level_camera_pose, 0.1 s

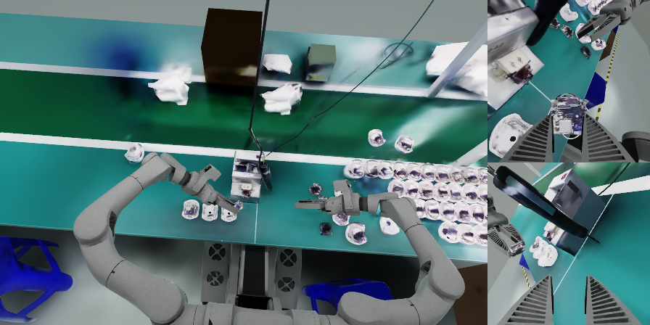R 260 1182 403, -86 49 16, 50 72 48, 47. L -21 1158 376, 72 65 -24, 33 -63 -71, 41. Camera 1306, 2 89 45, 100 -2 0
R565796351414549516550572548047 L495790344572565476533437429041

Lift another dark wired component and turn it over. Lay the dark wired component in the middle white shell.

R570797355420559515556562555048 L491792344562574474531447421034
